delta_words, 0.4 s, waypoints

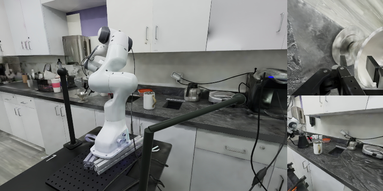R -538 306 1230, -51 86 -8, -85 -51 -10, 35. Camera 389, 0 26 97, 100 0 0

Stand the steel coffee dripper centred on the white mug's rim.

R left 4 down 6 away 5 tipaway 1 tipleft 1 close 1
